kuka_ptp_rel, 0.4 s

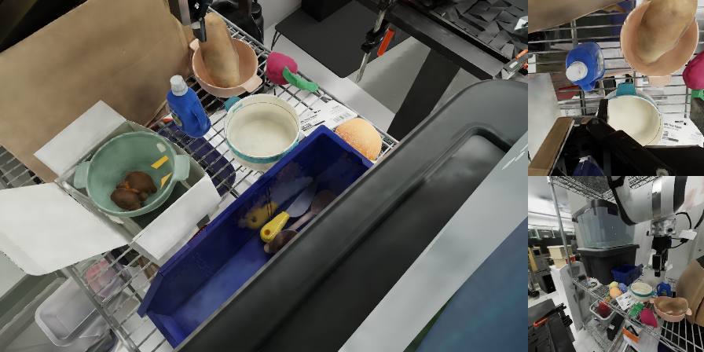R joints -45 51 46 -84 -43 121 -82, 714 -152 191, 5 -5 -100, -100 -4 -5, 73. Camera 938 208 546, -28 -35 -89, -76 65 -1

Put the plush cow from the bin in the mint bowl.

PTP_REL {A1 1.93, A2 -0.04, A3 1.26, A4 -0.90, A5 0.23, A6 2.23, A7 2.73}
GRIP(72.7)
